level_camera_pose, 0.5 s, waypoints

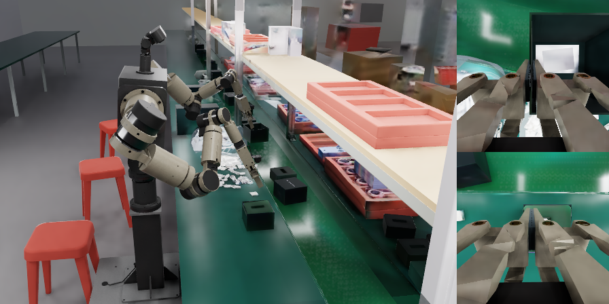R 121 701 1563, 43 90 6, 14 0 -99, 0. L 126 693 2326, 35 93 13, 34 1 -94, 2. Camera 858, 0 34 94, 100 0 0
R530675641543590506514500401000 L532673831535593513534501406002

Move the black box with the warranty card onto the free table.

R530675641544590506514500401000 L520658818535593513534500406000
